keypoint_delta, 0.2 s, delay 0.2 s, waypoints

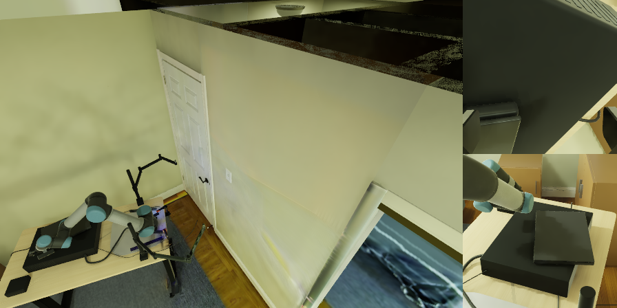R -1447 1628 846, -60 78 15, -59 -31 -75, 85. Camera 1686, 0 63 78, 100 0 0

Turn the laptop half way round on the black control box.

R501485498501502503497498496
